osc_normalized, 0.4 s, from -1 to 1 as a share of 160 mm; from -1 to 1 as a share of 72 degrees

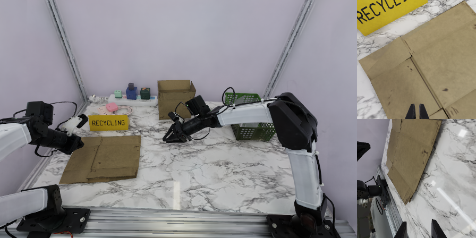R 288 59 109, -13 83 -55, 38 -47 -80, 26. L 238 397 113, 53 -22 -82, -41 -91 -2, 3. Camera -207 31 640, 77 -2 -64, 1 -100 5

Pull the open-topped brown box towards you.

[0.319, -0.275, 0.121, -0.061, -0.315, 0.120, 0.32, 0.389, -0.351, 0.259, 0.111, -0.185, -0.197, 0.62]
